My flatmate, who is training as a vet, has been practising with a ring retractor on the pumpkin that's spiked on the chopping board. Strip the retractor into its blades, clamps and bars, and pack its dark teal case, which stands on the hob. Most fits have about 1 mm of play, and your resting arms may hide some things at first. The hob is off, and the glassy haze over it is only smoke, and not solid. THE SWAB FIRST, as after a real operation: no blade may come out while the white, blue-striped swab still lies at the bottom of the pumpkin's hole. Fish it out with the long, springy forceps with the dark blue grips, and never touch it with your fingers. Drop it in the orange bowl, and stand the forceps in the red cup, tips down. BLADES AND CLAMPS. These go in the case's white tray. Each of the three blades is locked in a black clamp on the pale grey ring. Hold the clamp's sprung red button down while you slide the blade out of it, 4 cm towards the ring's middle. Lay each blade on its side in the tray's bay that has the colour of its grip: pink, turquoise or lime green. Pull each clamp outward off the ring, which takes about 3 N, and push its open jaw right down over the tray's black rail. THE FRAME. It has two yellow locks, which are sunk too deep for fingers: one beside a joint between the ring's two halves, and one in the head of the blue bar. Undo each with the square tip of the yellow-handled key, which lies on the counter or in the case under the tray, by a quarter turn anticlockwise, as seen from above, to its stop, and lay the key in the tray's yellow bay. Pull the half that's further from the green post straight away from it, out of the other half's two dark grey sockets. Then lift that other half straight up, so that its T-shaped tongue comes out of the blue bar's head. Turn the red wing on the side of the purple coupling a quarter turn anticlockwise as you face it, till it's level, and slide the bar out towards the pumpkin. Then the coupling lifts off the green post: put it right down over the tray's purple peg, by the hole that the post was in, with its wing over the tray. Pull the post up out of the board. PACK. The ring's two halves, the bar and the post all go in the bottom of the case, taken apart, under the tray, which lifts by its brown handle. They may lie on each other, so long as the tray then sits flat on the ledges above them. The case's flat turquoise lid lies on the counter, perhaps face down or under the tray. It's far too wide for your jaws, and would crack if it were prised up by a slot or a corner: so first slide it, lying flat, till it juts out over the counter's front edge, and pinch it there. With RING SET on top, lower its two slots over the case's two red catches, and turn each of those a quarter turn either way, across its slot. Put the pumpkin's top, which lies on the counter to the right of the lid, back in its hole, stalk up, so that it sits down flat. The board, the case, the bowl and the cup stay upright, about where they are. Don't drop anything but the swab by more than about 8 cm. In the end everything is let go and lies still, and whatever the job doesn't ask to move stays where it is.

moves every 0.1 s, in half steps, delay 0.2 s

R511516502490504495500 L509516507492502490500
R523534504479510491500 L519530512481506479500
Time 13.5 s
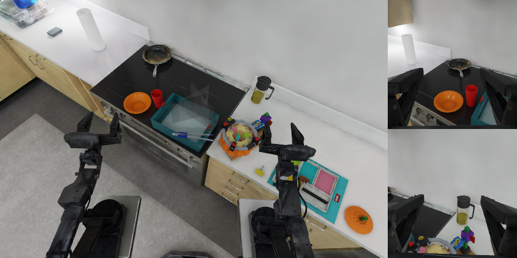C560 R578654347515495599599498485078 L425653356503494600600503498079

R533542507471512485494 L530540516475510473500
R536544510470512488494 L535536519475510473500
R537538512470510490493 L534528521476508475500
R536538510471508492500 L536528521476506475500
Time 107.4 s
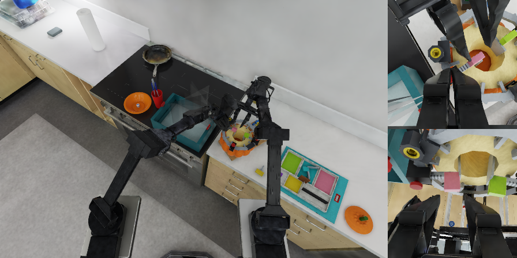C560 R559731390468581452587506452033 L548726394560575528542500409000

R501492504
R501492502
R501494502
R502496499
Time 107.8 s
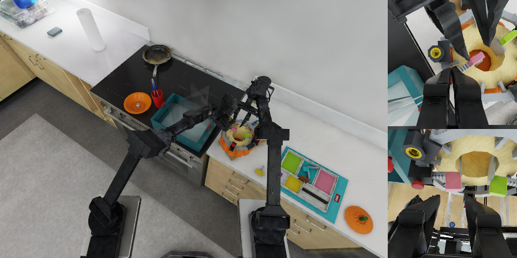C560 R559731391467582453587507452033 L548726394560575528542500409000

hold
hold
hold
R499504496
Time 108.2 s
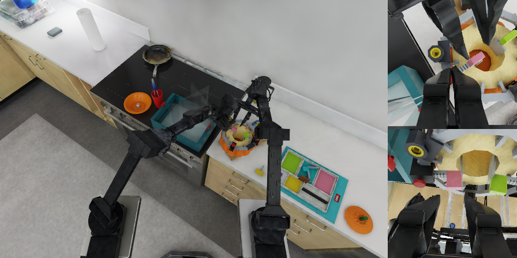C560 R559730391467582454587507452033 L548726394560575528542500409000

hold
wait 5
R499510496 L499516498
R498518494 L501530497501500497500
R499514496 L502532495
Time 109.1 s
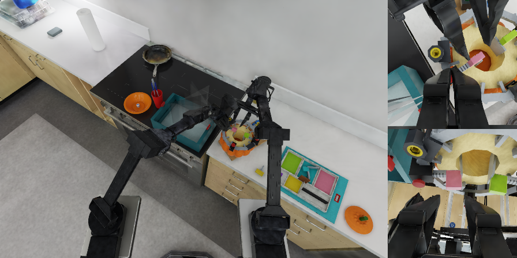C560 R559730391467582453587507451033 L548727394560575528542500409000

R497514497502500499500 L498532494
R496516495 L496528495
R496514495502500499500 L495526493
R496512495 L495518493
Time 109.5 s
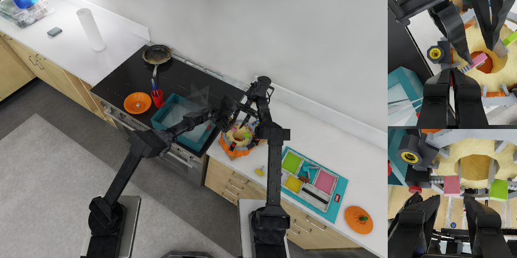C560 R559734390467582453587506450033 L549730395561574529543500410000

R496512495502500499500 L495518493
R494512496 L495516493
R494512496 L495518493
R494510496501498497500 L495514493
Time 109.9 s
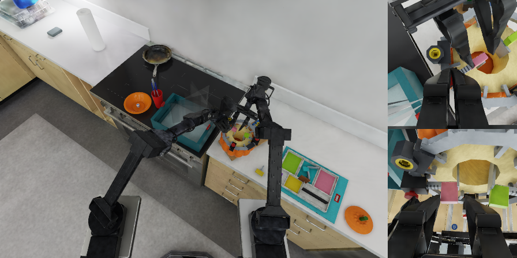C560 R559736389467582453586506449033 L549730395561573529543500410000

R495506498 L495516493
R496500500 L495512493
L496510495
R496498501 L499506496
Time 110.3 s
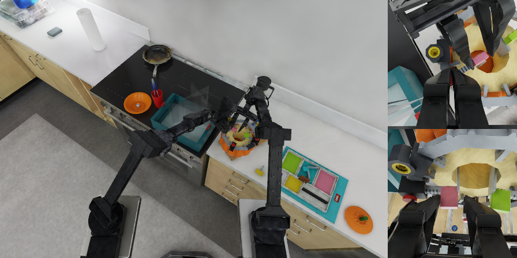C560 R558738388468583454586505449033 L549731394561574529543500410000

R496498500 L499506496
L499504498
L499504498
hold
hold
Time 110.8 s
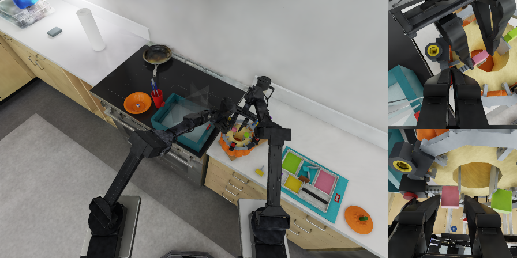C560 R558738388468583454586505450033 L549732394561574529543500410000

hold
R502500499500500500467
R500500500500502500467
R501500502500502500477
R500500500500500500477
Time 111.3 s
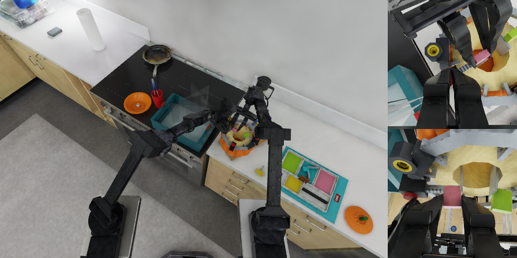C560 R558738388468583454586505450023 L549732394561574529543500410000

R500500500500500500477 L499504498
R512500493
R523500487
R530500484
R530500482
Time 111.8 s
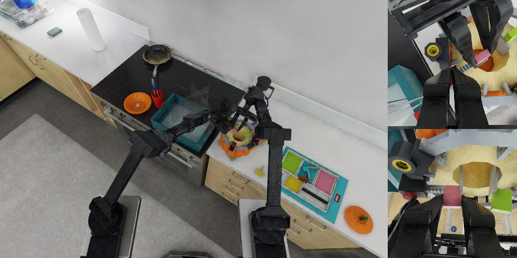C560 R558738388468583454586505450024 L549732394561574529543500410000

R525500486
R518498491 L499504498
R516500492
R515500490
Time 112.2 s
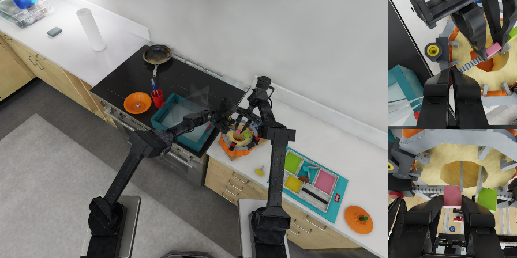C560 R562738385468583454586505450024 L549732394561574529543500410000

R519500488
R520500490
R518500491
R512500493
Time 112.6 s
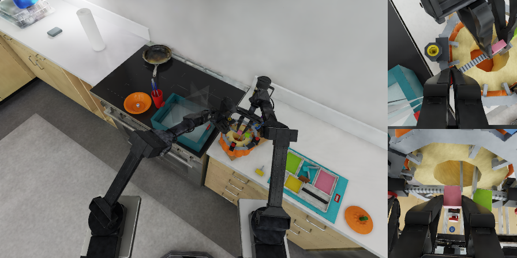C560 R564738384468583454586505450024 L549732394561574529543500410000

R511500496
R510502498
R510502498
R510502498
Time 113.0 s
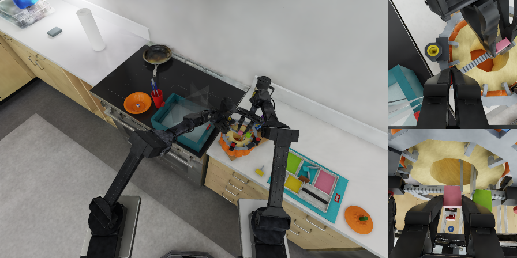C560 R565738383468583454587506450024 L549732394561574529543500410000

R510502498
R510502498
R508502499
R506502500
R506502500
R504502500
R504502500
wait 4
R499458498 L481468490497498503500
R499414498 L462434480493496505500
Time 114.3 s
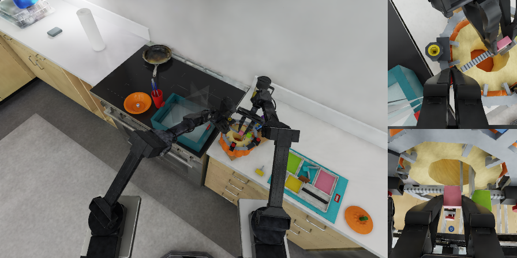C560 R566738383468583454586506450024 L549732394561574529543500410000

R501404502507496506490 L457426461492492507500
R496416506513492512490 L461418455496490506500
R488432507516488515490 L467418448498490505500
R484456504511490511490 L485434465501494502500
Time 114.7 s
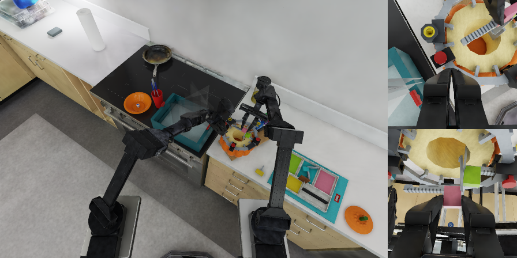C560 R568727382467583454587507451024 L542729388555580524545496411000

R485468501512488510490 L483436466503494501500
R489472498516486515490 L476434460503490501500
R491468499520484518490 L472426449503490501500
R489476500514490514490 L485438467504494499500
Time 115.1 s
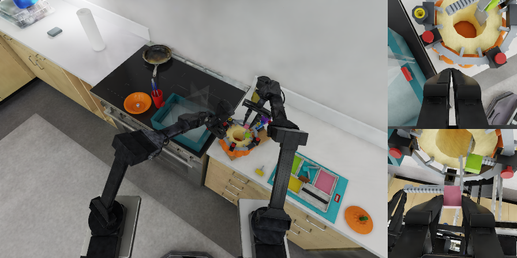C560 R568721383465584458589515456024 L538724380550583523549495413000

R492478497514490514490 L483442466504494499500
R492478495516488515490 L474442459504490500500
R496472495520486518490 L470434449504490500500
R493480498514490514490 L485444465506496498500
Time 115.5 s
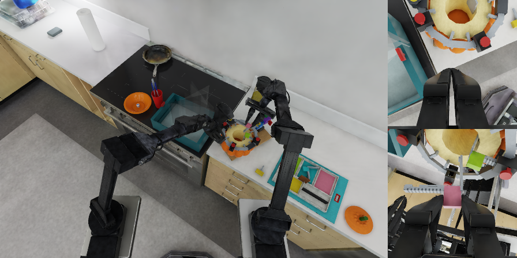C560 R569717382460584464590528466024 L533718370545586524554495416000

R496482495514490514490 L483448466506496498500
R499482492519488516490 L475446458506492498500
R505476490522488517490 L471438447508492499500
R500482494516492513490 L484452463507496497500
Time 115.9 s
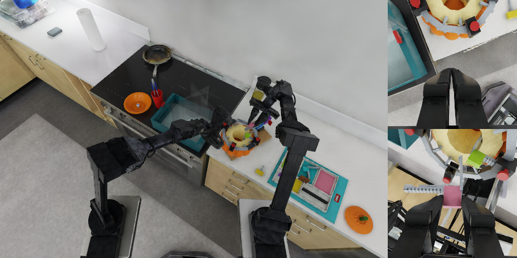C560 R571715382456584468589536473024 L529713362543587525557496418000

R511484489521492516490 L495466487505498496500
R519484482527488522490 L498478505
R539484474535488525490 L500480511505498496500
R553486469539492524490 L500480511504498494500
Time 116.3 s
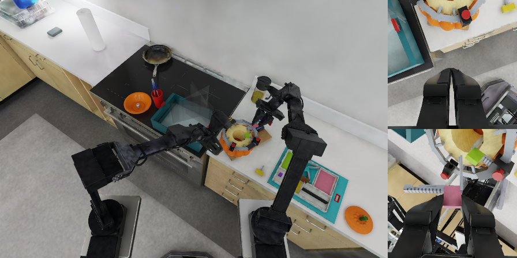C560 R575711379450583476586548486024 L526708353540587527559498419000

R554494469538496520490 L502478510504498494500
R554498469535500519490 L502482510502498495500
R536500476527500515490 L499488509
R536506478526502512490 L503494507
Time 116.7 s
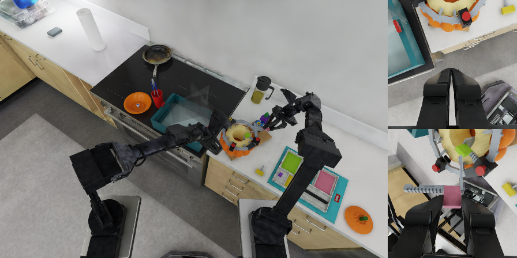C560 R587709373441580493580560502024 L526706354541587528559498419000

R542510475530502510490 L502496506
R546510474530504510490 L503496503
R554514473528508506490 L503496501
R554518473527508505490 L503496501
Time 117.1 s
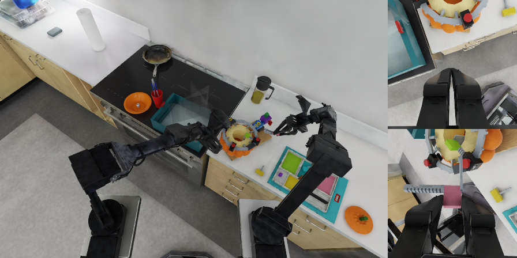C560 R598710368436577507577563512024 L526705354542586529560498420000

R552520474527508505490 L503496501
R530512484519506506490 L503496501
R531516486519506504490
R539522483522506500490
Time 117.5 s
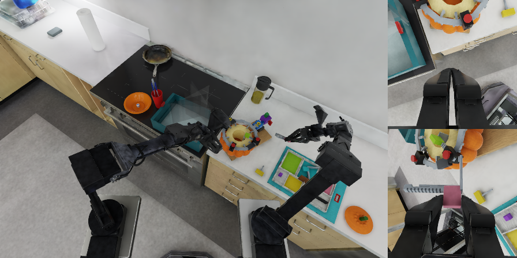C560 R610713361436574523577561518024 L526705355542586529560498420000

R548530475524508502490
R536526482516508503490
R534530483514508503490
R537534484517508500490
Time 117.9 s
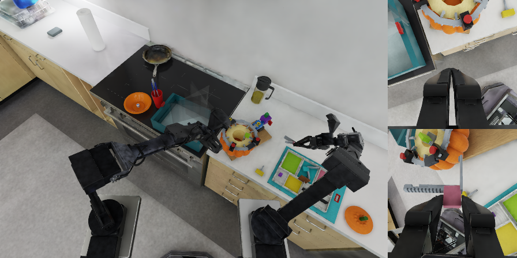C560 R619715357439572533579557523024 L526705355542586529560498420000

R547540478521510498490
R534532483515508501490
R535532485513508499490
R537536486516506496490
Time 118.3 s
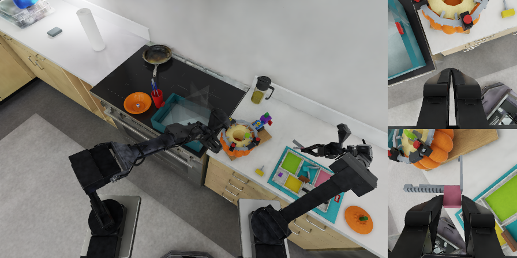C560 R630719351444569546583551524024 L526705355542586529560498420000

R548542480519508495490
R536532486514508497490
R538532488513506495490
R543536490516504492490
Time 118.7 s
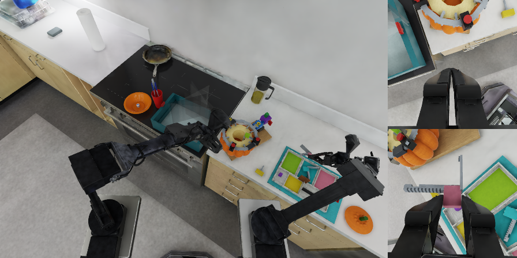C560 R639724346450567554586544525024 L526705355542586529560498420000

R554540486517506489490
R543530490512508493490
R543532490512506491490
R550538490515504488490
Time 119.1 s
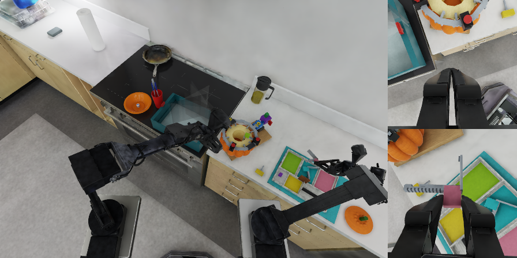C560 R648730341456566561590536525024 L526705355542586529560498420000

R557544487516504485490
R543532490512506491490
R543532490511506489490
R548538490513502484490
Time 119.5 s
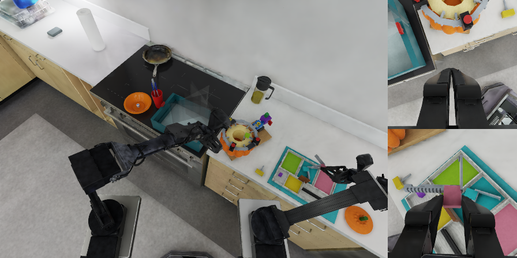C560 R657735336464565567593527525024 L526705355542586529560498420000

R557546487514502482490
R544534492510504488490
R542536493508504488490
R545542494509502484490
